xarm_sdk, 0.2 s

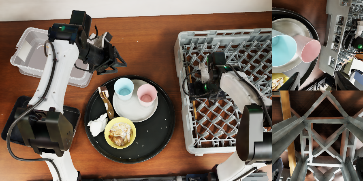R 333 -251 34, 8 5 -100, 1 -100 -5, 89. L 386 73 216, -3 -67 -74, 10 -74 67, 43. Camera 33 28 902, 36 -1 -93, -4 -100 0
right.set_servo_cartesian([333.4, -250.6, 34.5, -177.4, -4.6, 0.3])
right.set_gripper_position(799)
left.set_servo_cartesian([386.0, 72.9, 215.7, 137.8, 5.2, 3.4])
left.set_gripper_position(388)

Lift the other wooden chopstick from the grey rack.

right.set_servo_cartesian([332.9, -249.7, 34.7, -177.1, -4.6, 0.4])
right.set_gripper_position(802)
left.set_servo_cartesian([382.9, 68.2, 232.0, 135.5, 3.4, 2.7])
left.set_gripper_position(396)
